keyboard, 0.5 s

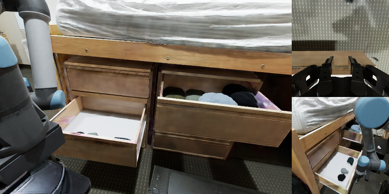R -526 556 561, 0 100 2, -99 0 14, 31. Camera -128, 2 49 87, 100 -4 0

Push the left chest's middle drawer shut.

> f67 w1 k2
